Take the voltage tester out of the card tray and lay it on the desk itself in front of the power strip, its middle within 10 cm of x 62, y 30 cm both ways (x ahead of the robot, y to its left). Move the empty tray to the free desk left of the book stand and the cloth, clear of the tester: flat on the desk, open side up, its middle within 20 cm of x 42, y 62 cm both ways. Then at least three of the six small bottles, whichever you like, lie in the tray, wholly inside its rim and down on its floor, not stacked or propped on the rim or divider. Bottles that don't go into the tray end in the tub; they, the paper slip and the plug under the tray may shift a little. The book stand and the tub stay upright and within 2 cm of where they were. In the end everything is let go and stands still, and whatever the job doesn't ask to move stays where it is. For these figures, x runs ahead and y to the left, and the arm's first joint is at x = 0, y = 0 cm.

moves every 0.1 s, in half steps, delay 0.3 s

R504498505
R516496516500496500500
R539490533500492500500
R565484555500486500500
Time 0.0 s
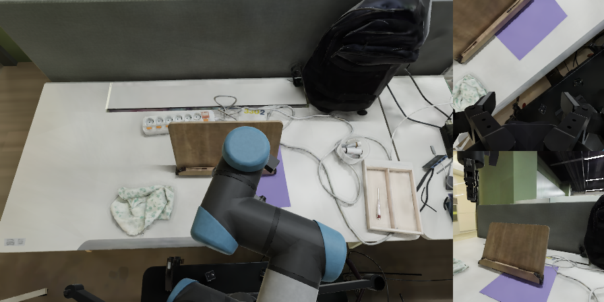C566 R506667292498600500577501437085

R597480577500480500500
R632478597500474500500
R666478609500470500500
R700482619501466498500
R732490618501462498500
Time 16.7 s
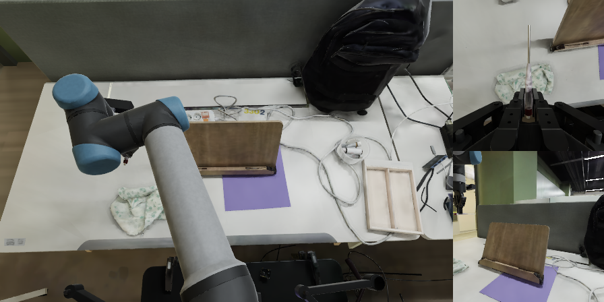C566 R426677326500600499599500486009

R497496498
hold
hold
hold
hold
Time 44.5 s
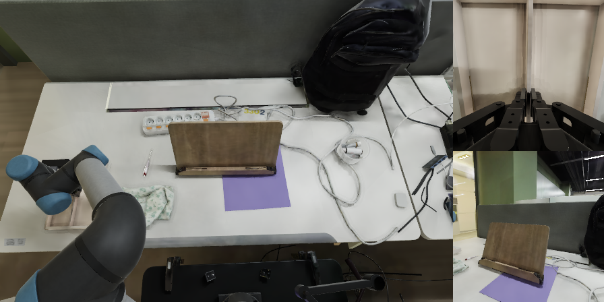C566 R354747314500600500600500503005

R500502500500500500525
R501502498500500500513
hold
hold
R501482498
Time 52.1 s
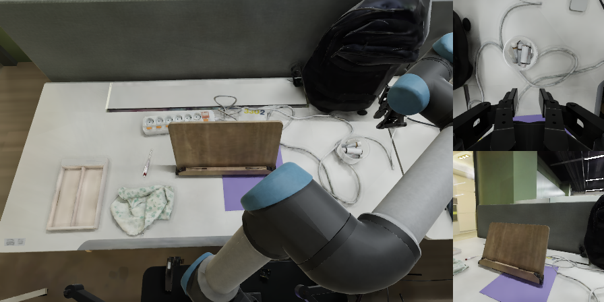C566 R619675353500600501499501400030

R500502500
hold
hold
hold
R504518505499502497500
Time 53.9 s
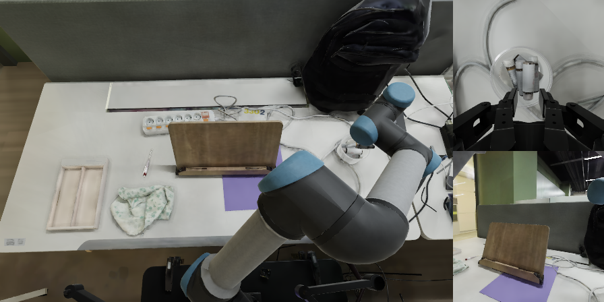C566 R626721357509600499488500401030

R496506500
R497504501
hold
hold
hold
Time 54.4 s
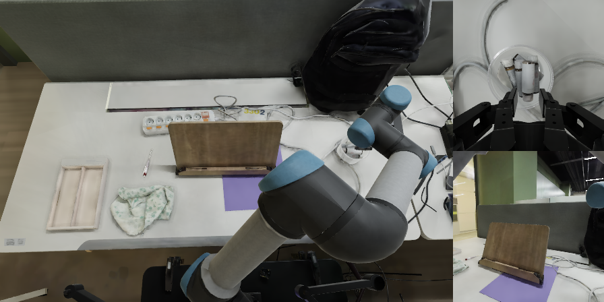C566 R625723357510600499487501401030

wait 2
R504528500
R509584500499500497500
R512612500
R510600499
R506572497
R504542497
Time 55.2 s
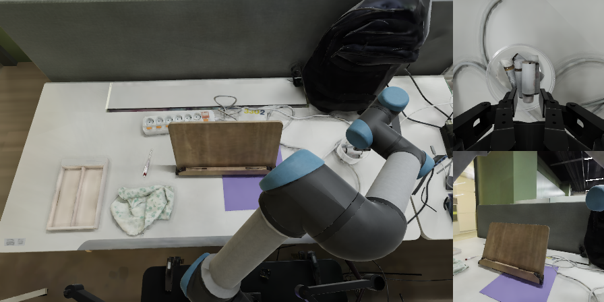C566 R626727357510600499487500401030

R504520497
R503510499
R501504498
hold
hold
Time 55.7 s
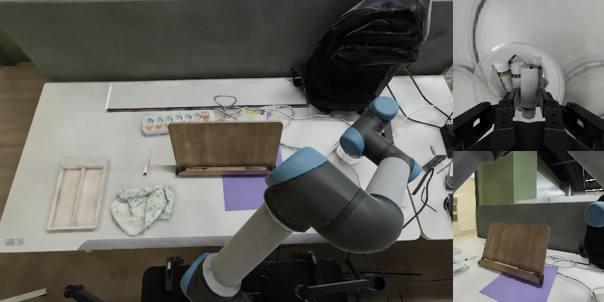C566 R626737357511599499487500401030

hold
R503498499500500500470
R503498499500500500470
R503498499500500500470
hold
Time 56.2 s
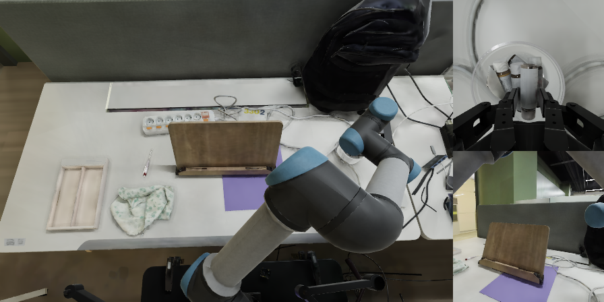C566 R626738357511599499487500401030

R500498500500502500479
R500498500500502500479
R500498500500500500479
hold
R502482501
R503438504
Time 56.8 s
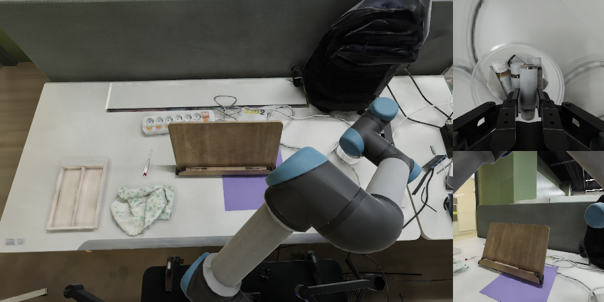C566 R626738357511599499487500401022

R503374504501500503490
R497300501
R489238491503500504490
R487278490
R474256481503500504490
R464254471
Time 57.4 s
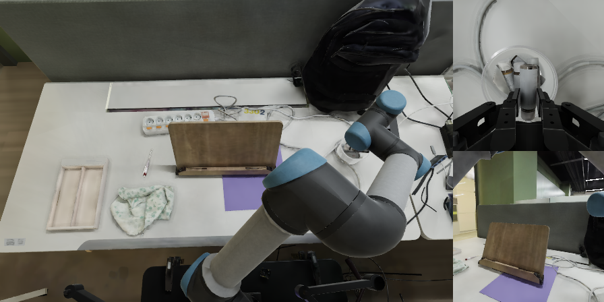C566 R627726357509600498487499401021

R458260465503500504490
R460296466
R468354475
R479408484
R488446493
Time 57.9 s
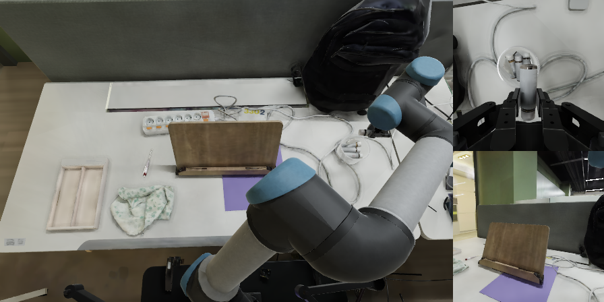C566 R622688353507600498487499401021

R495470497
R497482501
R499494502
hold
R503506502
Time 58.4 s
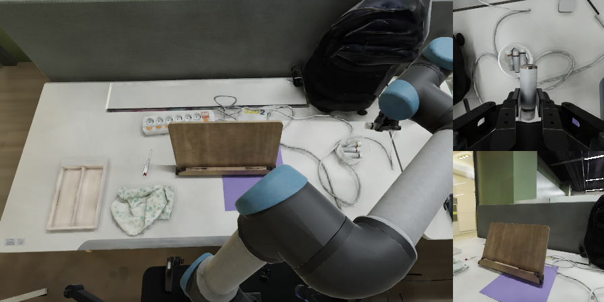C566 R619676351506600499487500401021

R503508502
R502508501
R502510501
R500510500
R500510500
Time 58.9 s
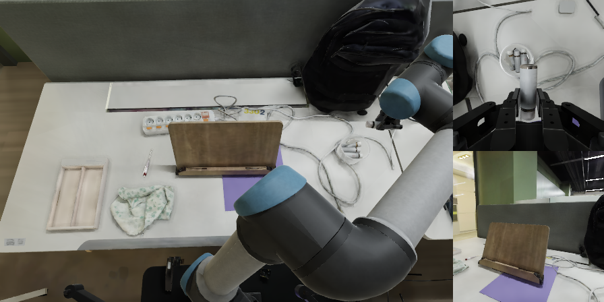C566 R620675351507600500487501401021

R498508499
R498506499
R498504499
hold
hold
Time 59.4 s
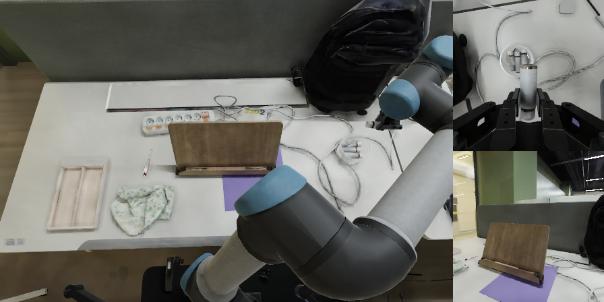C566 R620676351507600500487501401021

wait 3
R492500507500498500490
R465500526500492500490
R423500556499482502490
R368500589499472502490
R305500620499458502490
R243500645501448503490
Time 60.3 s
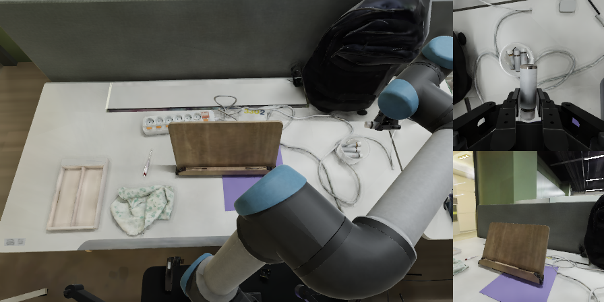C566 R617676352507600499488500401021

R283498617502456501490
R237500621501448503490
R301498586502460501490
R238498592501450503490
R295498567500462500490
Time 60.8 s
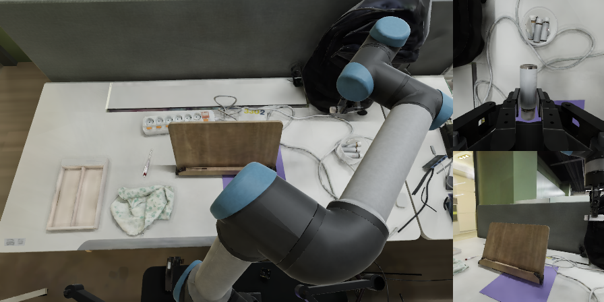C566 R587677370505600500510499400021

R222498571499448502490
R279496551500460500490
R201496548501446503490
R265496531502456501490
R187496519501442503490
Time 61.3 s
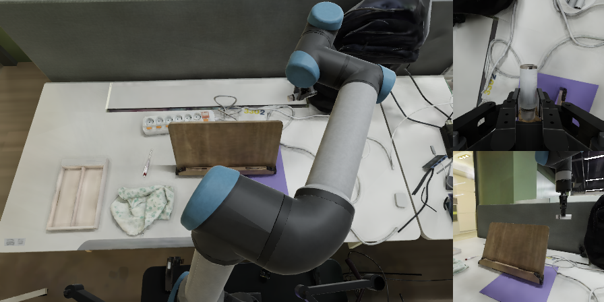C566 R556677381505600501530499405021

R256494510501454503490
R180494490501442503490
R251492487502454501490
R177494459501442503490
R249492461502454501490
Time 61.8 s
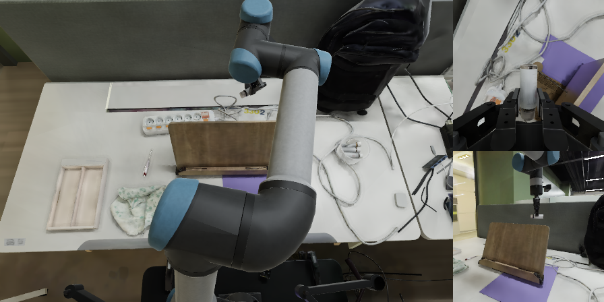C566 R512678386503600501556499417021

R183492428501442503490
R258490438501454503490
R198492400499442502490
R269490417499456502490
R219492375499444502490
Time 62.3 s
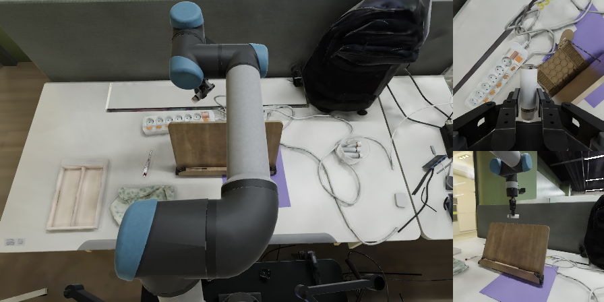C566 R473679381502600501574499433021

R286490399502458501490
R244492359501446503490
R306490387501458503490
R273492348501450503490
R329490379501462503490
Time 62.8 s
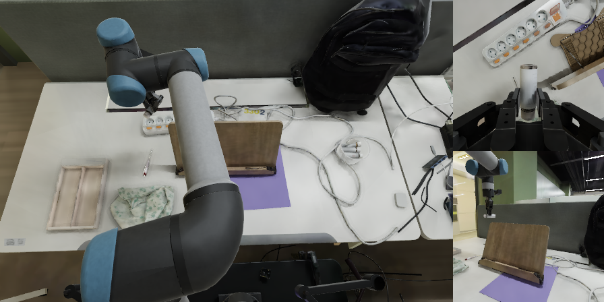C566 R432679365501600500590499456021

R303490344501454503490
R293490320499450502490
R336490351501460503490
R337490337499458502490
R354490343501460503490
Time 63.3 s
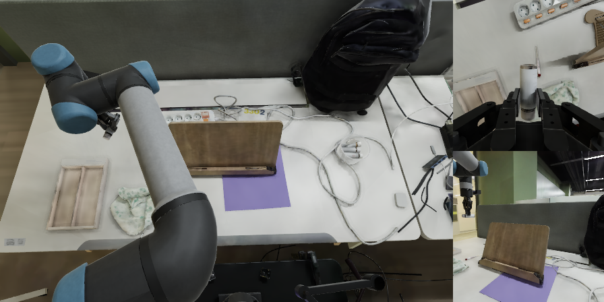C566 R401680345501600500598499478021

R372490353501464503490
R400490380501472503490
R432490416502480501490
R460490448502488501490
R479490472502494501490
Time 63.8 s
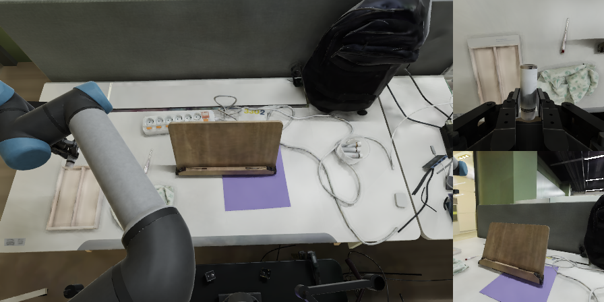C566 R380680324501600499600499497021

R490490485
R495490493
R497490496
R497490496
R498492499
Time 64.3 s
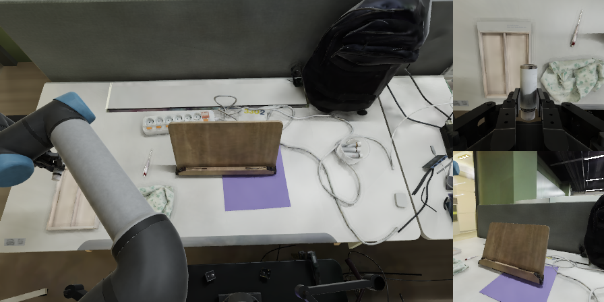C566 R374680316501600499600499503021

R500494500
hold
hold
hold
hold
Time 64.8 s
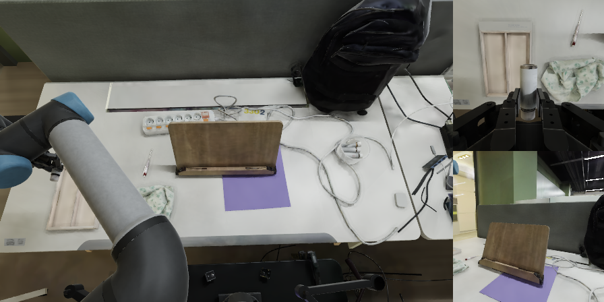C566 R374679315500600500600500503021

hold
R494520506
R481570522
R466642540
R453724556
R459700548
R459748548
R466780540
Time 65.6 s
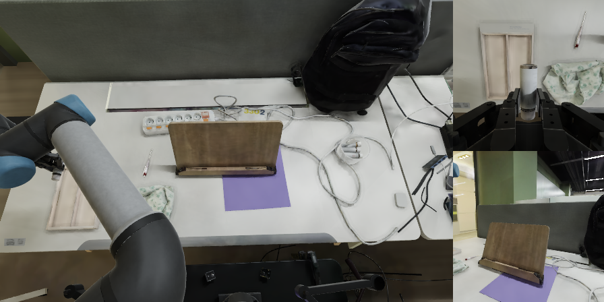C566 R371688318500600501600500503021

R476732530
R484748521
R491732511
R497700505
R502648501
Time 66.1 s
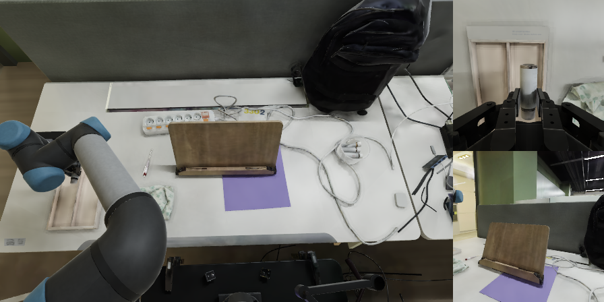C566 R365723325499600501600500503021

R504596497
R504556497
R504534497
R504522497
R504516497
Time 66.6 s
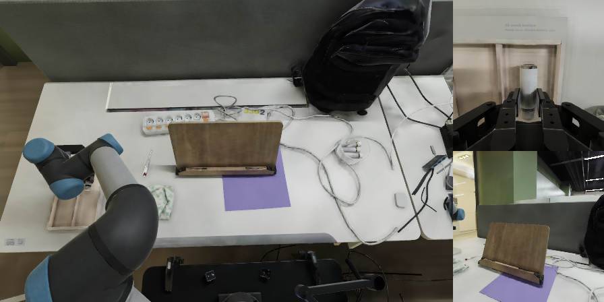C566 R364745326499600501600501503021

R503510499
R503504499
hold
R502496501
R500494500
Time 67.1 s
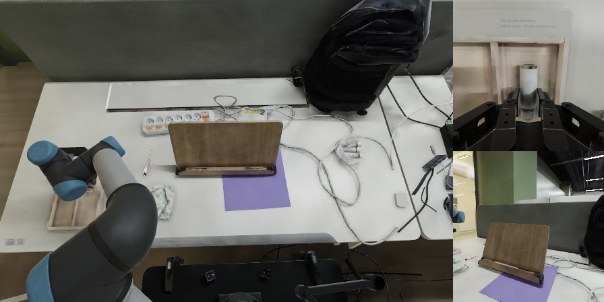C566 R365748326500600500600500503021

R500494500
R499494502
R499494502
R499494502
R499494502
R497494501
R497494501500500500514
R497496501500500500507
R499496502500500500507
R497498501500500500507
hold
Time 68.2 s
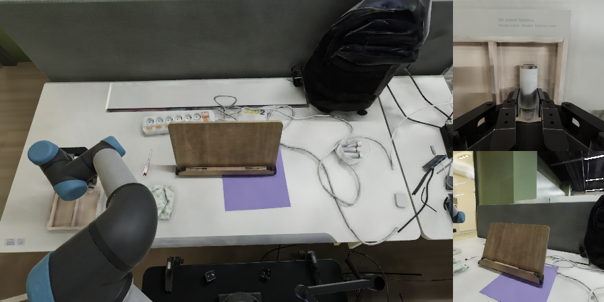C566 R365748325501600500600500503021

hold
hold
hold
R500482500
R501430498
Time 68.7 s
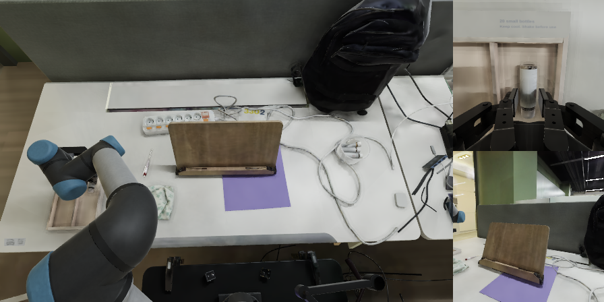C566 R365747326500600500600500503028

R505352496
R512270486
R511296488
R524248474
R538220457
R533272461
R545258447
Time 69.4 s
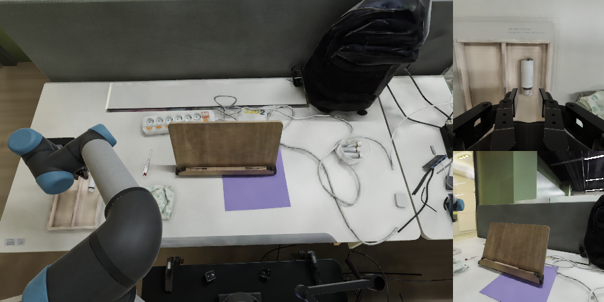C566 R366723325501600499600499503028

R550276443
R548310447
R537364459
R525416472
R513456484
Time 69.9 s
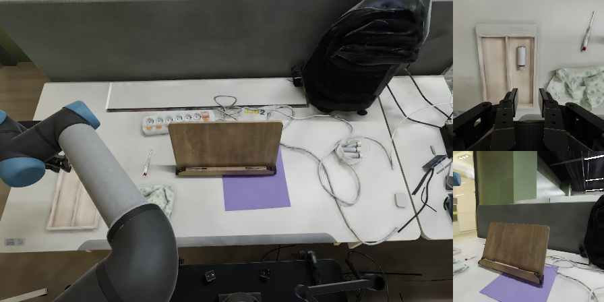C566 R371690319501600500600499503028

R507480492
R502492497
hold
R498506503
R496508503
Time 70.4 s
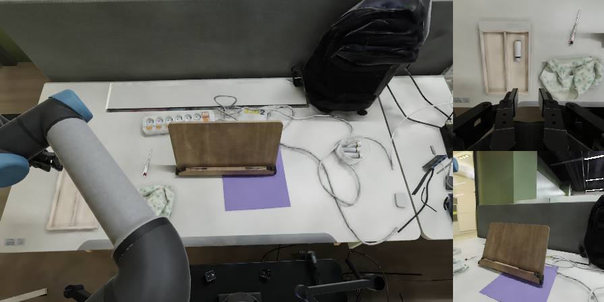C566 R375676314501600500600500503028

R496508503
R498508503
R498508503
R499508502
R500508500
R500506500
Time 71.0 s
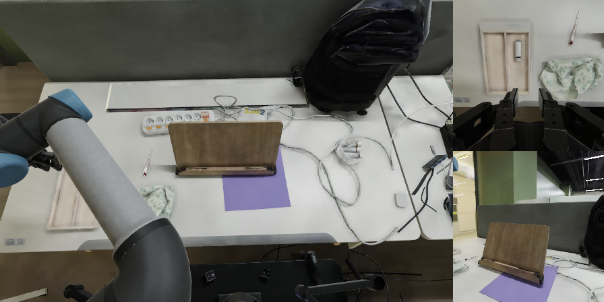C566 R375675314500600500600500503028

hold
hold
hold
hold
hold
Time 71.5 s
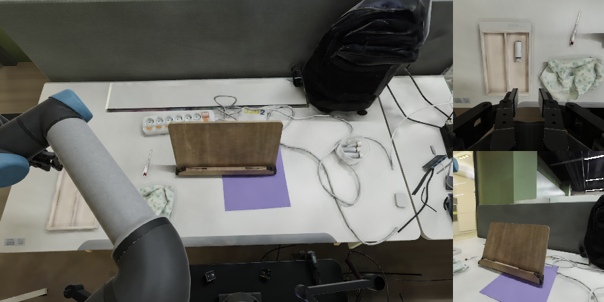C566 R375676315500600500600500503028

R508500507
R525498533500506500500
R557498573500516500500
R598498619502528501500
R647498667502540501500
R698498707502550501500
R668498672500542500500
R711498689500550500500
R660496640500538500500
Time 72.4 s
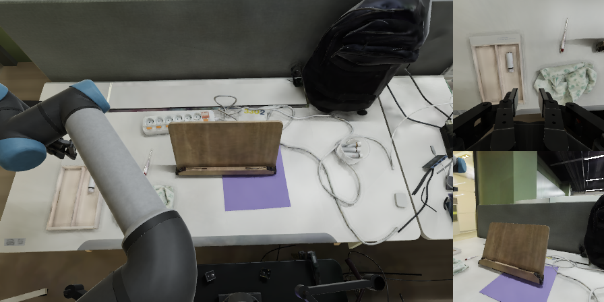C566 R387676330500600500600500491028

R717496665500548500500
R671496625502536501500
R739496650502550501500
R691496614502538501500
R766494635502552501500
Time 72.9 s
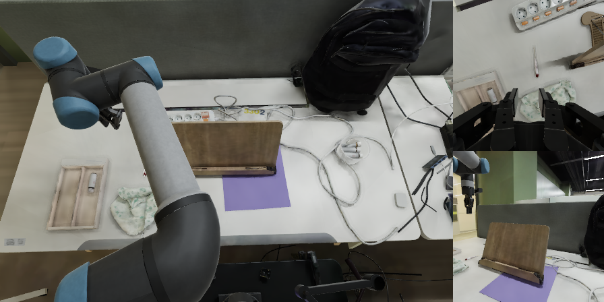C566 R416677355500600499595499469028

R710494604502540501500
R787494617500554500500
R727494586500542500500
R806494591500556500500
R741494564500544500500
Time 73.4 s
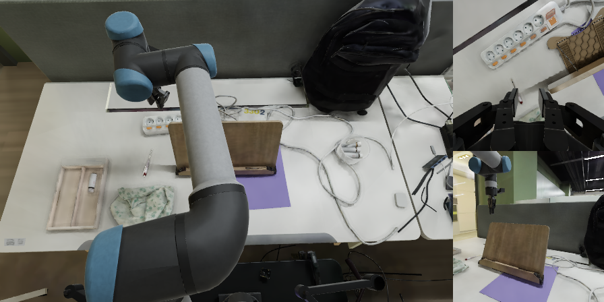C566 R449677373500600500585500448028

R819494561502556501500
R748496540502544501500
R823496529502556501500
R750496516501544498500
R819494500501556498500
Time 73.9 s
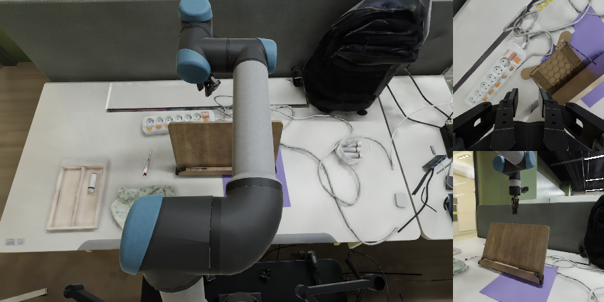C566 R486677384500600499571500430028

R747494494501542498500
R809494469501554498500
R737496470500540500500
R791496443500550500500
R722496452500538500500
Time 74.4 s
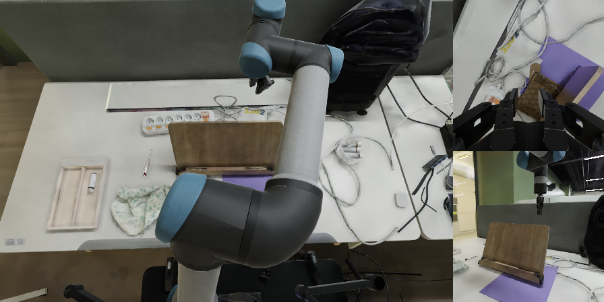C566 R532677386500600500549500413028

R768496426500548500500
R703494440501536498500
R740494412501544498500
R756494391501548498500
R708496408503540499500
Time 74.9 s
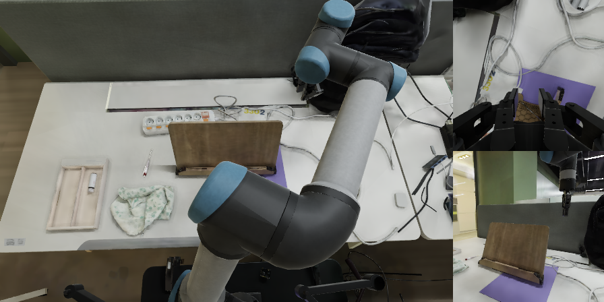C566 R566677379500600499530499405028

R711496393503540499500
R695496394501538498500
R674496398500534500500
R639496415500528500500
R595494441500520500500
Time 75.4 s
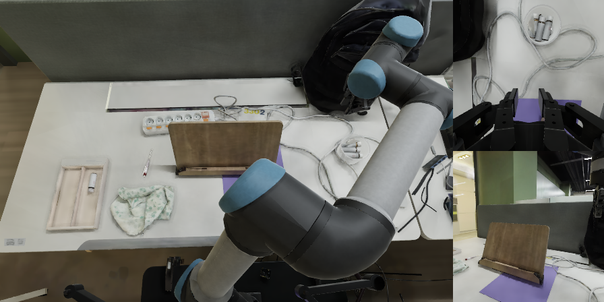C566 R599677365500600500509500400028

R556494465500512500500
R531494481501506498500
R517496491
R509496496
R506496497
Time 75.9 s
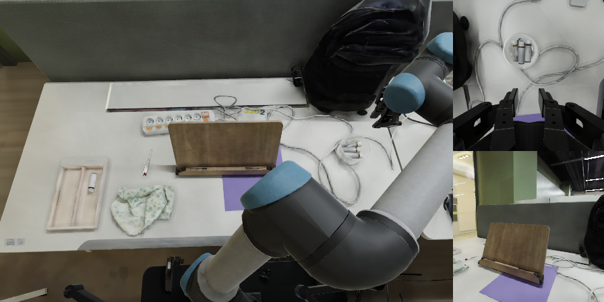C566 R618677354499600500496500400028

R505496498
R503496499
R501496498
hold
hold
